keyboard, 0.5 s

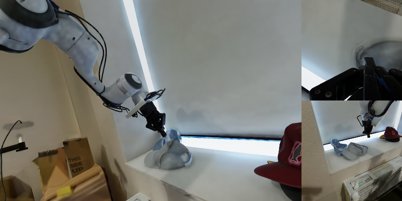R 23 146 702, 30 93 -19, -75 35 56, 1. Camera 323, 1 -3 100, 96 27 0

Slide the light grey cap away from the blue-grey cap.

> a22 f17 w60 i6 e3 j8 x1
